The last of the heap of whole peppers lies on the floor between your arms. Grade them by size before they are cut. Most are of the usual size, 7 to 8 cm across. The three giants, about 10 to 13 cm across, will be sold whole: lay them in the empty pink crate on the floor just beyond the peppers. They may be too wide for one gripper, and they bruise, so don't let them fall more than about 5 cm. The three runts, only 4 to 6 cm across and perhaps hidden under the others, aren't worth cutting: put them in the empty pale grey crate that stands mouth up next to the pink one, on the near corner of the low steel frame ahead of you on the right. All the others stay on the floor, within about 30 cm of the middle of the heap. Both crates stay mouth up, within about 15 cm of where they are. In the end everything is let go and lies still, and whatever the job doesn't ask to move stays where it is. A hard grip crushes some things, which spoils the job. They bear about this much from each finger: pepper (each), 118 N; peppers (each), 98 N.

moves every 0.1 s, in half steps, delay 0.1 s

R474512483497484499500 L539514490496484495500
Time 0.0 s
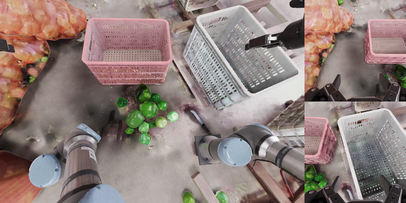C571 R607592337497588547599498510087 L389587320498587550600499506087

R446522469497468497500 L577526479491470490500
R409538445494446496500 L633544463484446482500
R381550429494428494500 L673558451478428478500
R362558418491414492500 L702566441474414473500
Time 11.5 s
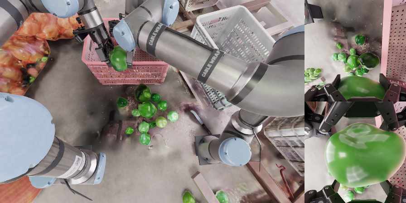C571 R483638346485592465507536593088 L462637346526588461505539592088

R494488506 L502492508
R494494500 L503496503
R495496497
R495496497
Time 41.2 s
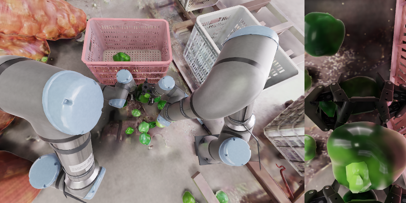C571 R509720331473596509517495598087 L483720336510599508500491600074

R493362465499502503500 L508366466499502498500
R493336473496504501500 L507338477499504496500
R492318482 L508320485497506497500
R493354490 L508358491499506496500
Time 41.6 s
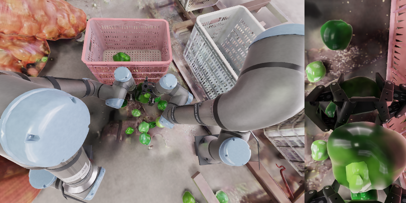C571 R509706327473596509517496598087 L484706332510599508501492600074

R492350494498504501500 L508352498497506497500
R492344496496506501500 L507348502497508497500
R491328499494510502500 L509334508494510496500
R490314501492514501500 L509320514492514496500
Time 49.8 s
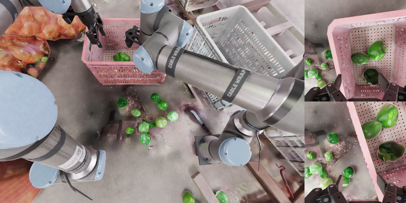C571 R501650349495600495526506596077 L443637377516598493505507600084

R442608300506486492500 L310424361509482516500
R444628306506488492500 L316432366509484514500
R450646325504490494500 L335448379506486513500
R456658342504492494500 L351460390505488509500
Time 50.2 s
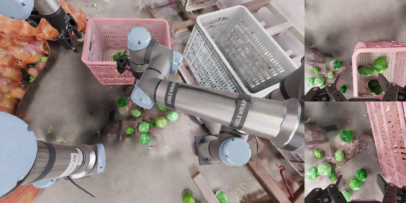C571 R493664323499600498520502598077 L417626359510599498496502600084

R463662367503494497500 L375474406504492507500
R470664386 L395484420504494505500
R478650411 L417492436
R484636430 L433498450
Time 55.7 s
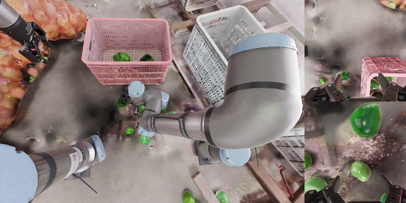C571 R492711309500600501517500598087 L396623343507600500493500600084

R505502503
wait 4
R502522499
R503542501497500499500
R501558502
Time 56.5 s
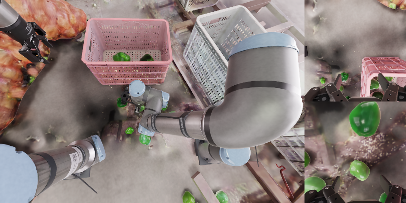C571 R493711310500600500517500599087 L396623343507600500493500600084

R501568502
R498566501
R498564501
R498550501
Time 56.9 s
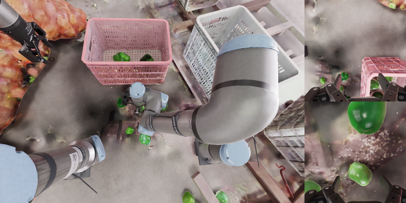C571 R493719310501600499517500599087 L396623343507600500493500600084

R498538501
R498524501501500502460
R498514501501500502460
R498508501500500500460
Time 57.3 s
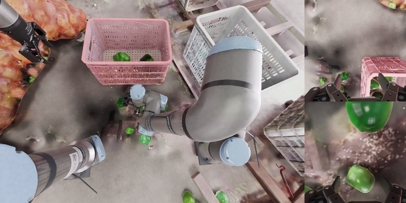C571 R493724310500600499517501599087 L396623343507600500493500600084

R500506500
R500504500500500500460
R498502501500500500460
R498502501500500500460
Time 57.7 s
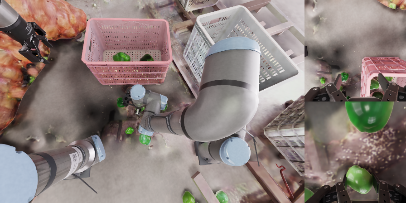C571 R493724310500600499517501599056 L396623343507600500493500600084

R498500501500500500460
R498500501500500500460
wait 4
R498498501
R498496501
R498492501
R498488501
R498456501
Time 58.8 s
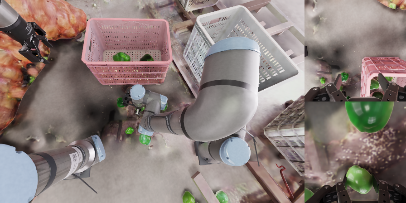C571 R493724310500600499517501599056 L396623343507600500493500600084

R498422501
R498388501
R498364501
R498374501
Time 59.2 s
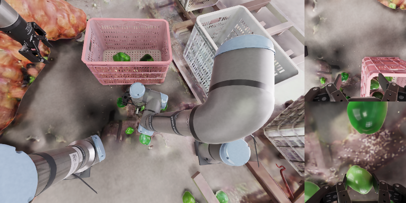C571 R493717310501600499517501599056 L396623343507600500493500600084

R498390501
R498422501
R498446501
R498466501
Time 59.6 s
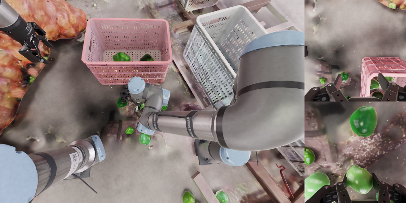C571 R493704310501600499517501599056 L396623343507600500493500600084

R498480501
R498488501
R498492501
R498494501
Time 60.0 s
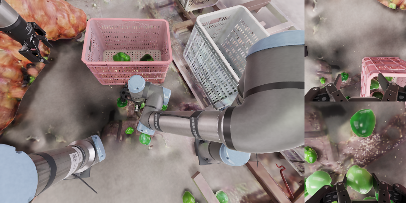C571 R493702310501600499517501599056 L396623343507600500493500600084

R498494501
R498494501
R498496501
hold
hold
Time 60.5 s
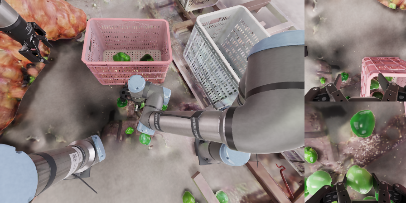C571 R493701310500600499517501599056 L396623343507600500493500600084

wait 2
R527474512
R555448527
R596408545498502501490
R628378560
R651356571497502503490
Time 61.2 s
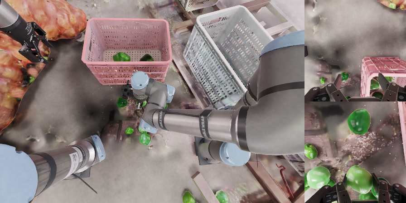C571 R498695313500600499517501599056 L396623343507600500493500600084

R665344575495502504490
R672336579495502504490
R676334578495502504490
R677330580495502504490
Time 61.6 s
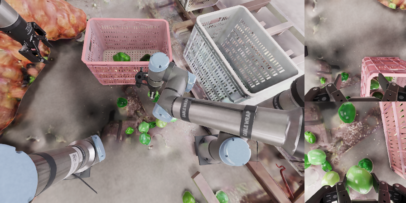C571 R519674324499600497518503598056 L396623343507600500493500600084

R675328580495502504490
R675328580495502504490
R675328580493502504490
R674328578493502504490
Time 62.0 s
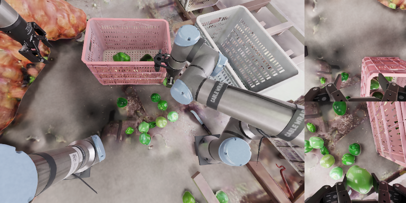C571 R537656332497600496519505598056 L396623343507600500493500600084

R674326578493502504490
R676326578493502504490
R677326580493502504490
R682336582494502506490
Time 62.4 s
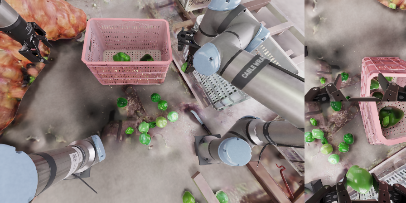C571 R558635342496600493520508598056 L396623343507600500493500600084

R687344585494502506490
R700374591493502504490
R710398597493502504490
R715454599495502504490
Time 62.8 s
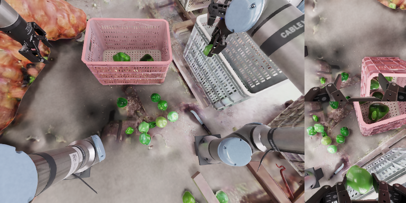C571 R580616353493599490520511597056 L396623343507600500493500600084

R717500600495502504490
R703562595
R688608589
R666648579
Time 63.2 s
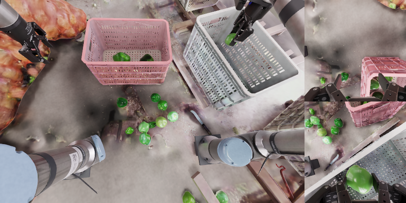C571 R605614365492599488521513597056 L396623343507600500493500600084

R649674570
R635692562
R625700556
R620702554
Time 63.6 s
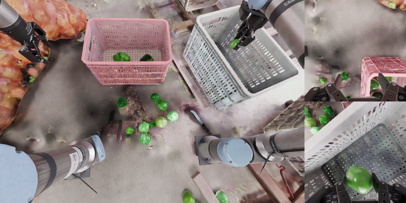C571 R624633374491599488521513597056 L396623343507600500493500600084

R618704553
R600704543
R585706536
R558692523
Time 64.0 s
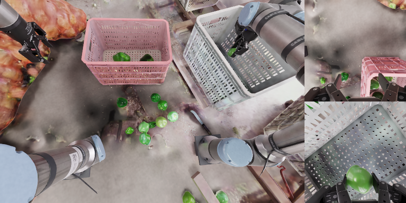C571 R637657381491599488521513597055 L396623343507600500493500600084

R536678514
R521648506
R511622501
R506598498
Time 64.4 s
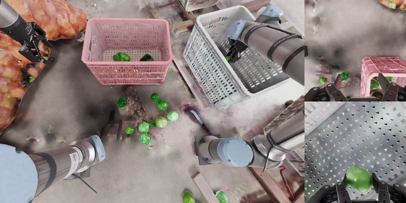C571 R643677383491599488521513597055 L396623343507600500493500600084

R503580497
R501556497498500501520
R501536497498500501520
R501522497498500501520
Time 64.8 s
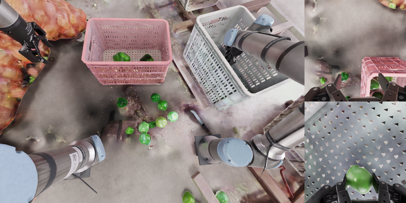C571 R643687383491599488521513597055 L396623343507600500493500600084

R499512498498500501520
R499508498498500501520
R499506498500500500505
R499504498
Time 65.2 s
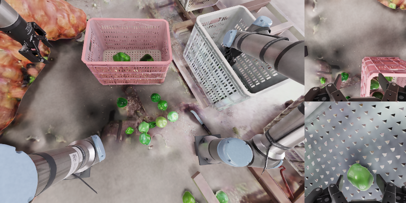C571 R643689383491599488521514597075 L396623343507600500493500600084

hold
hold
hold
hold
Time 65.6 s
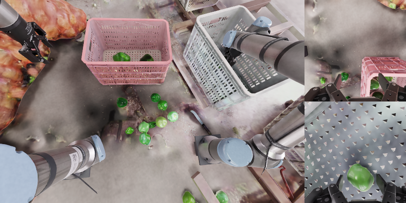C571 R643689383491599488521514597075 L396623343507600500493500600084

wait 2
R500460500
R500420500
R486366490
R472322479500498500500
R444296457502496499500
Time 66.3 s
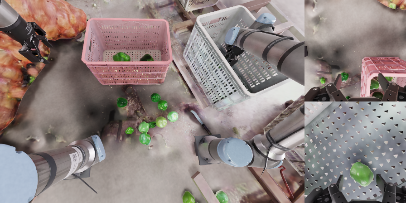C571 R643682383491599488521514597075 L396623343507600500493500600084

R424282438502494499500
R404278424504492499500
R394278412504492499500
R383282403504490499500
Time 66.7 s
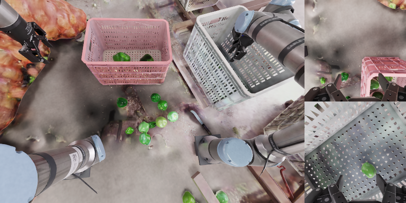C571 R635657377492599488519513597075 L396623343507600500493500600084

R377288397504490499500
R362308385506488498500
R348328372506486498500
R333368358506484498500
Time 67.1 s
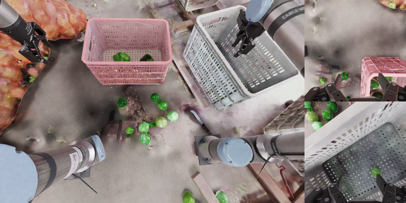C571 R620632365493599489514511598075 L396623343507600500493500600084

R320404346505484496500
R312448340507482496500
R306482335507482496500
R306520335507482496500
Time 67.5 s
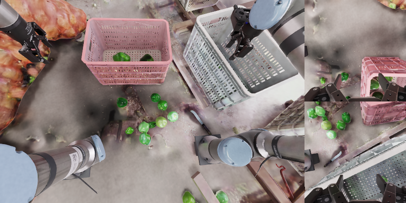C571 R598618348495600492508509599075 L396623343507600500493500600084

R306546335508482498500
R310572340508482498500
R315588343508482498500
R321608348508482498500
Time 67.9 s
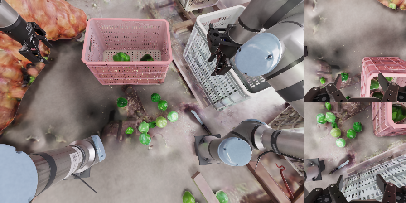C571 R574623328497600494500506600075 L396623343507600500493500600084

R324620351508482498500
R330636355506484498500
R335648360506486498500
R346660369506488498500
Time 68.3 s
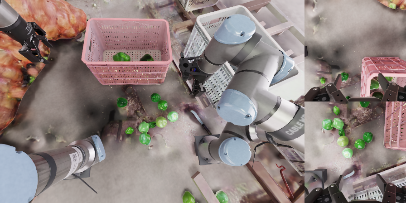C571 R552637310498600497493503600075 L396623343507600500493500600084

R358668378504490499500
R372672390503492497500
R383674399503492497500
R398672411501494497500
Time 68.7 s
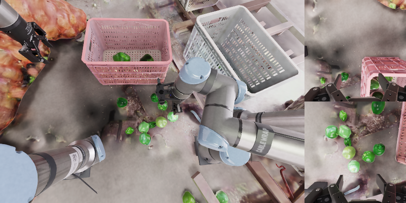C571 R534656296499600499488501599075 L396623343507600500493500600084

R409670420
R424662432
R432656440
R444642451
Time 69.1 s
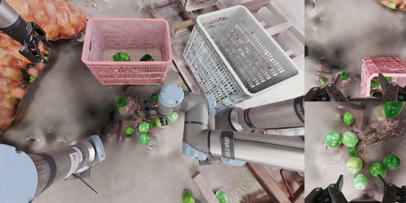C571 R523677286500600499486501599075 L396623343507600500493500600084

R453628458
R467598469
R476572478
R485544486
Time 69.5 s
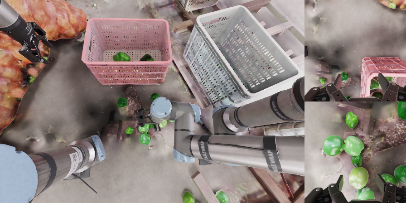C571 R517692281500600499486501599075 L396623343507600500493500600084

R491526492
R497512497
R497506499
hold
